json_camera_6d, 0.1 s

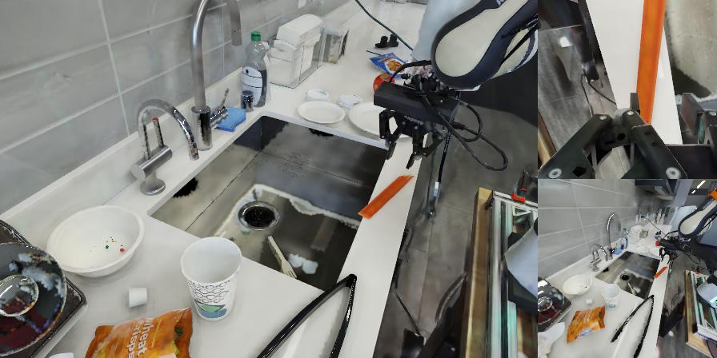R 286 -44 772, -7 79 61, -76 -44 48, 44. Camera 695, 6 -79 -61
{"arm": {"position": [0.286, -0.044, 0.772], "rotation": [-0.645, 0.432, -0.630, -0.761, -0.437, 0.480], "gripper": 0.044}}

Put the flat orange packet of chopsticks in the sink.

{"arm": {"position": [0.289, -0.030, 0.788], "rotation": [-0.686, 0.417, -0.596, -0.726, -0.450, 0.521], "gripper": 0.044}}
